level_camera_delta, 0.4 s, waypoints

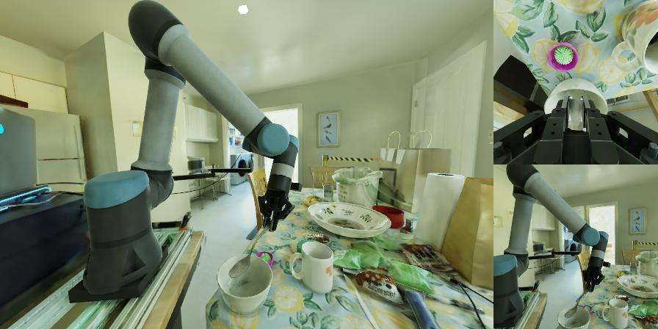R 66 234 473, -30 90 -31, 72 0 -69, 15. Camera 388, 0 9 100, 100 3 0

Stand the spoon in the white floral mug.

R550475482494544473485
